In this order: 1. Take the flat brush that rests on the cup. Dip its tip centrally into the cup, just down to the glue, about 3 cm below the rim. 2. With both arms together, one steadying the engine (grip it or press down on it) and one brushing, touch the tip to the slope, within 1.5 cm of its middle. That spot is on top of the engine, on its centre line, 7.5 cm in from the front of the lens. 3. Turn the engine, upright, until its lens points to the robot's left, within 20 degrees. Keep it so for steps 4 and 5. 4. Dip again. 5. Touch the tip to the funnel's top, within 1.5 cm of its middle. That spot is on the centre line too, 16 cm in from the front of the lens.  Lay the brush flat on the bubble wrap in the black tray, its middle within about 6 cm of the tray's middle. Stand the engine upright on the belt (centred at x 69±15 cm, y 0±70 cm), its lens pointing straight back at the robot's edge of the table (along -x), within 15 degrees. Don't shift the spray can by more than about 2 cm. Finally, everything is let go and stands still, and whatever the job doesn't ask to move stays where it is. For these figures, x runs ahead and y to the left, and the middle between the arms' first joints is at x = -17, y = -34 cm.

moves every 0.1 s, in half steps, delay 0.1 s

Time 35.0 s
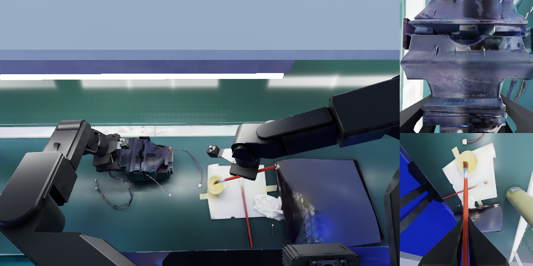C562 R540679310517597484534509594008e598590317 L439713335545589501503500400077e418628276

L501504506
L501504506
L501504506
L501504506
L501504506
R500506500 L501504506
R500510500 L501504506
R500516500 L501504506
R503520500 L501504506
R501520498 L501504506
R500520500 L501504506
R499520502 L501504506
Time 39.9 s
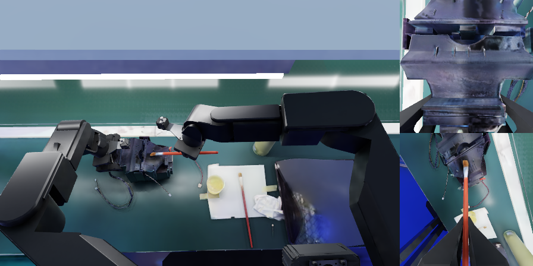C562 R495677326481598493540515591008e578605319 L439713335545589501503500400077e418628276

R493500503 L501504506
R494500501 L501504506
L501504506
L501504506
L501504506
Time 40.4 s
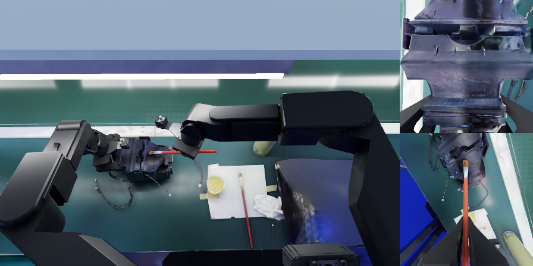C562 R494677327480598493540514591008e577605319 L439713335545589501503500400077e418628276

L501504506
R503506500 L501504506
R504510498 L501504506
R507516497 L501504506
R508518499 L501504506
R508520499 L501504506
R508520499 L501504506
R508522499e507524505 L501504506
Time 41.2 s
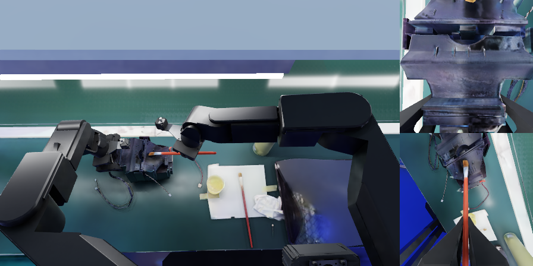C562 R494680326480598493539514591008e577607319 L439713335545589501503500400077e418628276

R507520500e507526505 L501504506
R500500500500500500493 L501504506
R500500500 L501504506
L501504506
L501504506
